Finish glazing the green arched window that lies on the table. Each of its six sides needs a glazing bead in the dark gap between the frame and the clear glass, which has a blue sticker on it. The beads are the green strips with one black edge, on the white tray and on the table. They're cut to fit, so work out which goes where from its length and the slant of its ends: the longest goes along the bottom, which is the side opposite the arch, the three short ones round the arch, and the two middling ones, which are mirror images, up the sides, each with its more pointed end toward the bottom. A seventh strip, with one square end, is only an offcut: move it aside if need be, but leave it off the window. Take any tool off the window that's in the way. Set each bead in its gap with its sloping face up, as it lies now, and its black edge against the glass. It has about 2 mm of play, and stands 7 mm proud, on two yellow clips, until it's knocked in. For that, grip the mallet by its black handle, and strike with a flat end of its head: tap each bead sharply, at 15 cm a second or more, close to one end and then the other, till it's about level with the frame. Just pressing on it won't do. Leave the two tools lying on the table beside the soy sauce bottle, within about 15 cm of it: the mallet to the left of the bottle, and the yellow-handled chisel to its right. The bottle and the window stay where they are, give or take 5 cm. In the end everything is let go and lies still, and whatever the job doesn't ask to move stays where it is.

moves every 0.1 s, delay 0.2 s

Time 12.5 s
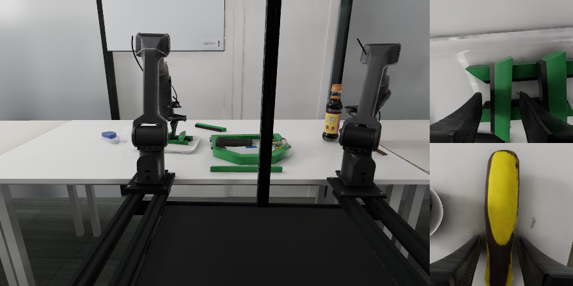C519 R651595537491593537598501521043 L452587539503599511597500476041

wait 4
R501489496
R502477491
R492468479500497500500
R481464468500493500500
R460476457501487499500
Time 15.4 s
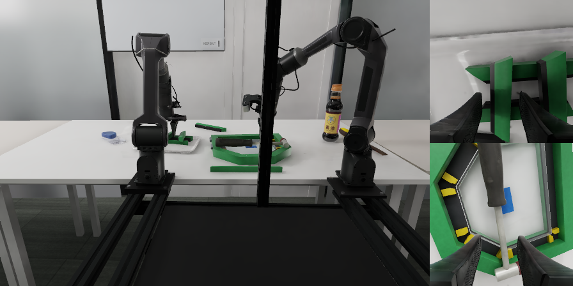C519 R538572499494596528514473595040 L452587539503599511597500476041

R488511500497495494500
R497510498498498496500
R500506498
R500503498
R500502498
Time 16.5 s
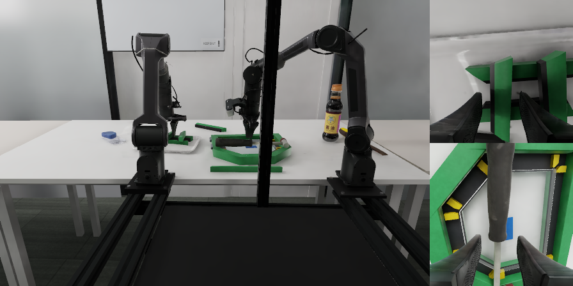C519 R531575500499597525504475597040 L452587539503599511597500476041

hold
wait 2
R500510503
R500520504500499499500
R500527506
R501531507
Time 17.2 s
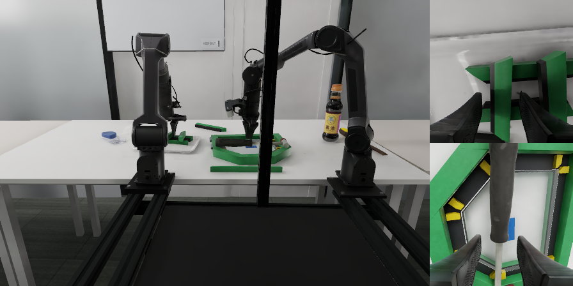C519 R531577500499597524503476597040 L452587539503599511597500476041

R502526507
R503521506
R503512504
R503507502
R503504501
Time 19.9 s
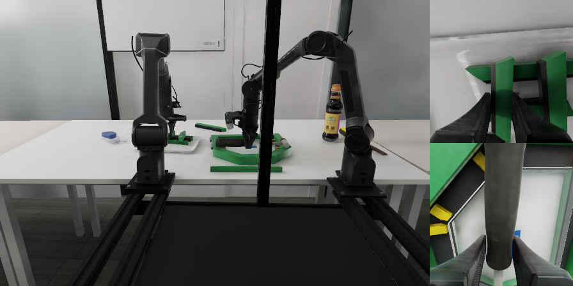C519 R531587502500597524502476597029 L452587539503599511597500476022

R499487501 L501487500
R499475501 L502474499500501500490
R500464516502499502490 L522469488499510500490
R501455532503498503490 L543469478498519500490
R507456552505496505490 L561478468497527501490
R512461563506495505490 L568487460496531501490
R520471567505494504490 L569492457496532500490
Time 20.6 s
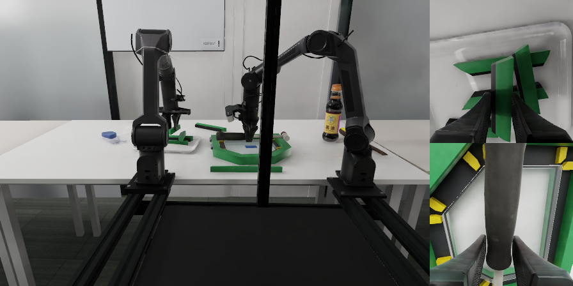C519 R533578510499597522501478597029 L463578534505599510592500461022

R525478568505494502490 L568493457496532500490
R530485566504493501490 L569493458496532499490
R533488564504493501490 L570494458497531499490
R538492561504493500490 L570495457497531498490
R541494559504494500490 L570496457497531497490
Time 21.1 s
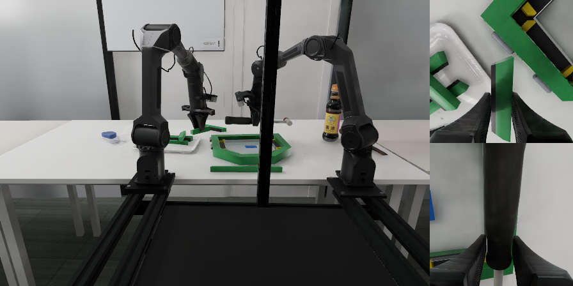C519 R545573536495597524495476597029 L492576516507600502565497424022

R545499555504494499490 L571496458497531496490
R547502552503494499490 L572497460498531496490
R550507548503493499490 L570499460498530496490
R552509545502493500490 L568500461498529496490
R552513539502494500490 L553506469498523497490
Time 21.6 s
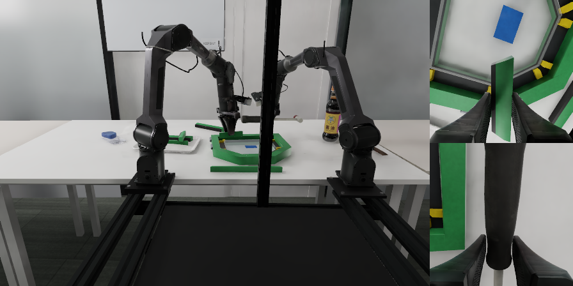C519 R566579557494597523487477596029 L520575499511599495527492404021

R551516535502494500490 L540511477499518497490
R535520525503496500490 L522514487499510498490
R519521517504497500490 L512513494500505499490
R505514512505498500490 L507507499
R497508509505499500490 L505503500
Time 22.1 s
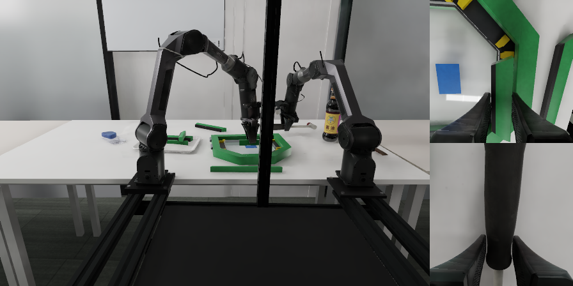C519 R586592567493598518482481596029 L534580489511599489504489401021

R495499508505499501490 L503502499
R494497505504499501490 L502501499
R494497503 L502501499
R494497503 L502501499
R494497503 L502501499
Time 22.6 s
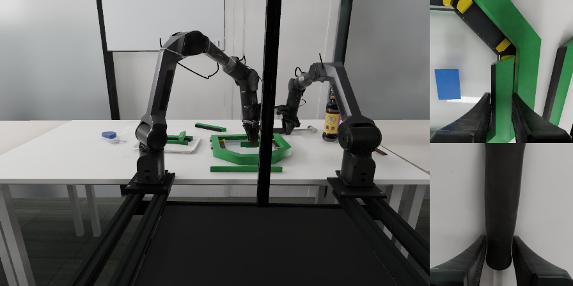C519 R586595568493598521480478596029 L535580489511599490504489401021

R494496503
R495497503
R497497502
R497497502
R498497501
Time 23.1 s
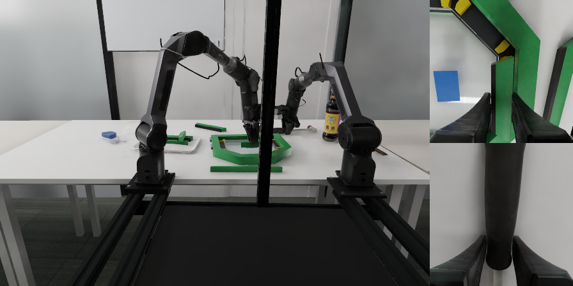C519 R586595569492597522481476595029 L535581489511599490503489401021

R499498501
R500498500
R501498500
R501498500
R501498500
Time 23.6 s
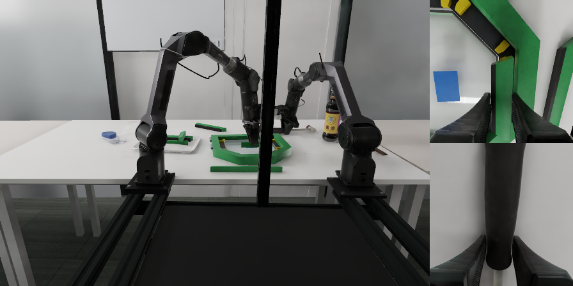C519 R585595569492597523480476595029 L535581489512599490503489401021

R501498500
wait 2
L500503501
L500506501
L500508501499499500490
L499509501
L498509502
L498509502
L498509502
L498508502
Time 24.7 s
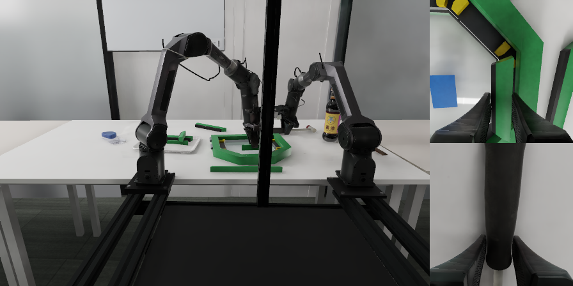C519 R585595569492597523480476595029 L536584489512599489503489401021

L497508502
L497508502
L497507502
L499502500
L500498498500498500490
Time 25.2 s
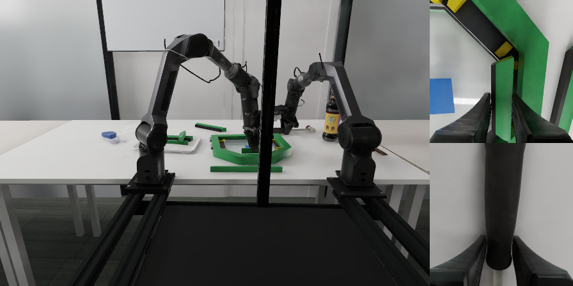C519 R584595568492597523480476595029 L536587489512599489503489401021

L500497498
L499498496
L499499493
L499499494
L499500493
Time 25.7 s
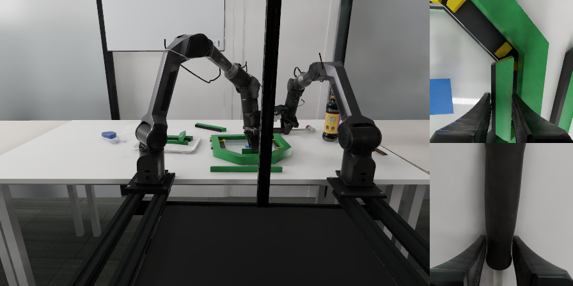C519 R584595568492597523480476595029 L536587488512599489504489401021

L499501492
L498501493
L498501493501499500490
L499500495503499500490
L500499497503499500490
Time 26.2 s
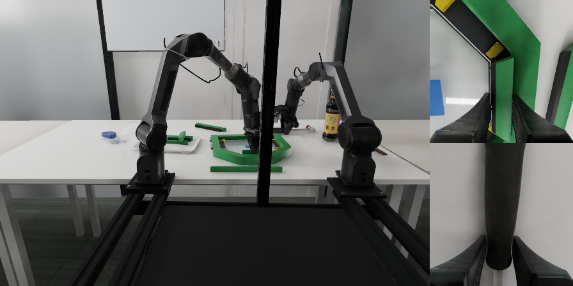C519 R584595568492597523480476595029 L536588486512599489504489401021

L500500498503500500490
L499500498
L499500498
L499500498
L499500498
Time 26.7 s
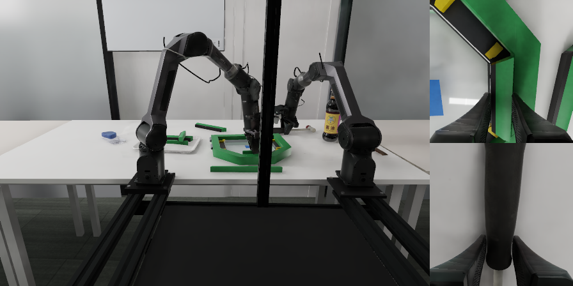C519 R584595568492597523480476595029 L536588486513599492504492400021

L499500498
hold
hold
hold
hold
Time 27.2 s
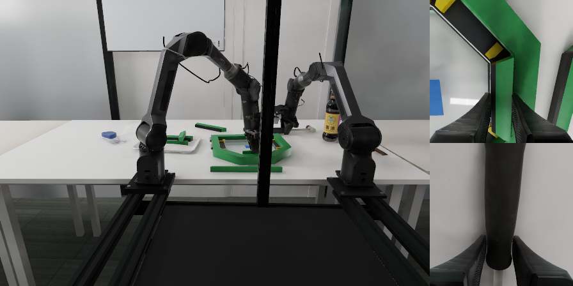C519 R584595568492597523480476595029 L536588486513599493504493400021

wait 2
R501499501500500500516 L499500499499500501514
R501499501500500500516 L499500499499500501514
R500499500500500500512 L500500500499500500510
R501505498 L500500502
R502496493 L497487504500498500500
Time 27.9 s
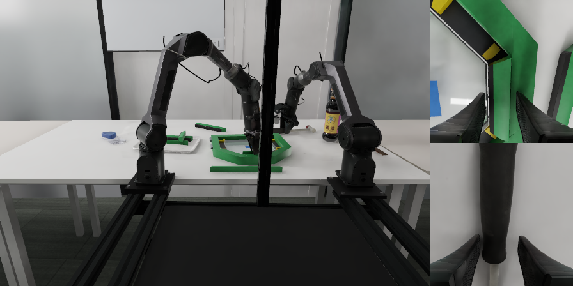C519 R584592570492596525480474594044 L537588485513599493503493400034

R503483490 L494474506500497501500
R495475475497501499500 L474473521501485502500
R487472462496502499500 L456478537502474503500
R473485444493504498500 L440487549502465504500
R462498433492504498500 L432493550501462505500
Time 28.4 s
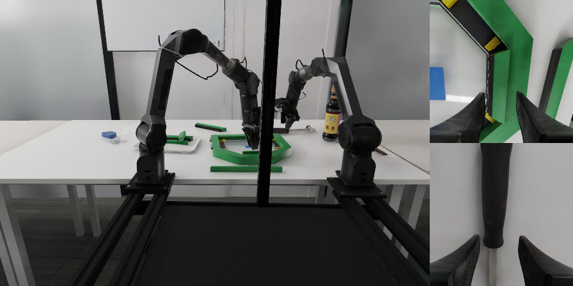C519 R584583565492596526482473595044 L531581489513599494516492402034

R456506427492504497500 L431494550502461505500
R456508428493505497500 L432494549502461504500
R457506430494505497500 L432494549503462503500
R458506431495506497500 L431494548503462503500
R458506430495506497500 L431494547503462503505
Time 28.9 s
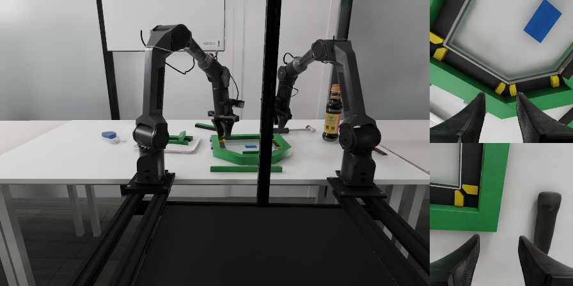C519 R566580538497599517486483598044 L505579509508600501566495425034

R459506430495506497500 L431493548504461502505
R460506430495506497500 L433492549505462501500
R461506429494506496500 L435494548505463501500
R462506428494506495500 L445496540504470501500
R463506427493506495500 L455498533503476501500
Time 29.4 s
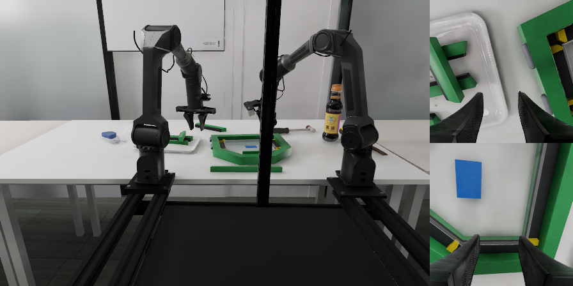C519 R547580511500599513492487599044 L479576528505600508596498470038

R464506426493506494500 L471503522502485501500
R465506427494506494500 L482508513501492501500
R465506427494506494500 L490507507501497501500
R463506430494506495500 L494503506
R468507440494506495500 L495501506
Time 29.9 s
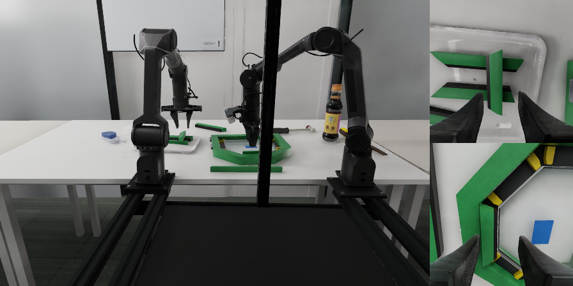C519 R529580483506600507498493600044 L468578535502600509600499492038

R475508449495505495500 L495501506
R487512467496504495500 L495501506
R495515481497503494500 L495501506
R500513491498502495500 L495501505
R502510495498501496500 L496500504
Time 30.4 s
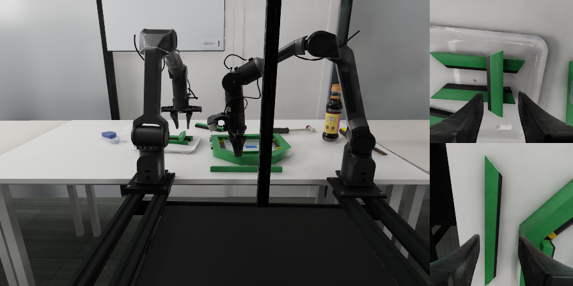C519 R518582466509600502503497600044 L468578536502599510600499492038

R503507495498500497500 L498499502
R503506496
R503506496
R503505496
R502504496
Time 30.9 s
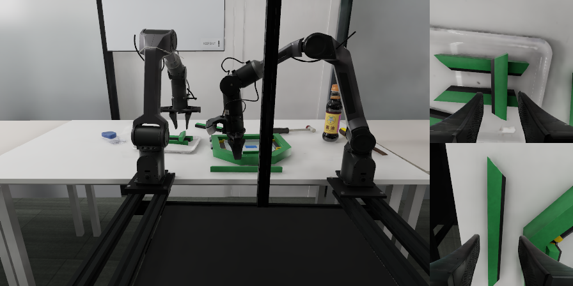C519 R518583465511599502504498600044 L467579537501599511600499492038

R501503497
R500501498
hold
hold
hold
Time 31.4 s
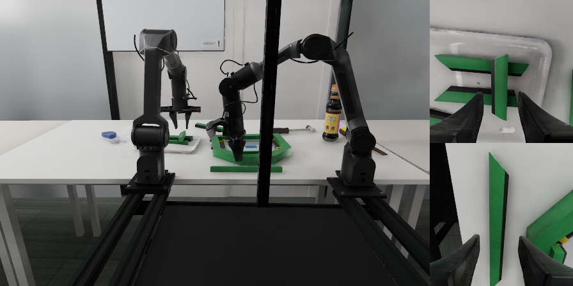C519 R519584465513599500504499600044 L467578537501599511600499492038

R501512499500500498500 L499511501
R502525498499500497500 L498523501501499500500
R501528498499500497500 L498528500
R501526499 L498528497
R501517500 L499518496
R501510500 L499510497
R502505500 L499506496
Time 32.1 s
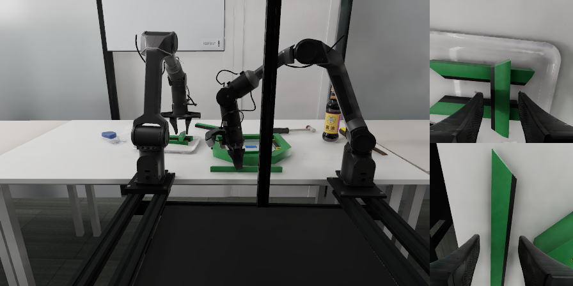C519 R518592464516599499503500600044 L467586538501599513600500492038

R502503500 L499505496
R502503500 L499505496
R502503500 L499505495
R502503500 L499504496
R501502500 L500503497
L500501499
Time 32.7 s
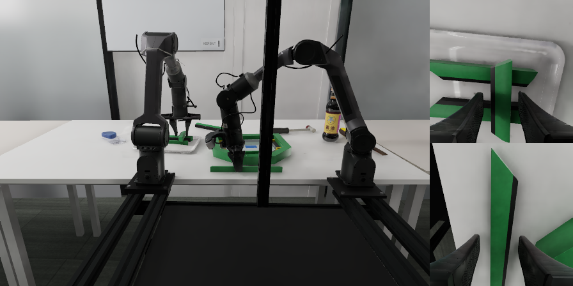C519 R519593464517599499503500600044 L466587537501599512600500493038

hold
hold
hold
hold
hold
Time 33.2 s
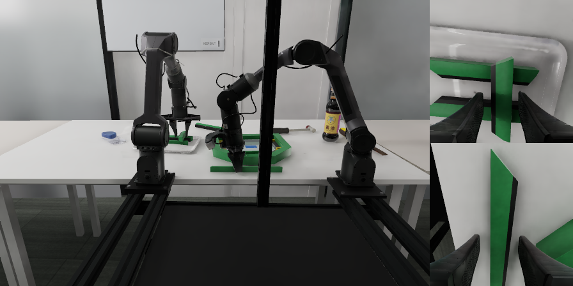C519 R519593464516599499503500600044 L466587537501599512600500493038

R501500500500500500465
R501500500500500500465
R500500500500500500479
R500500500500500500488
R500500500500500500488
R500500500500500500488
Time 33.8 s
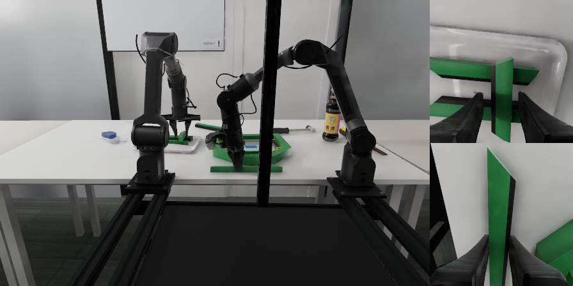C519 R519594464516599499503500600022 L466587537501599512600500493038

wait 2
R500487500500500502490
R500474500501500505490
R501457506503507508490
R503445512504514510490
R508453525504531509490
R512465535504544508490
R514476541502553508490
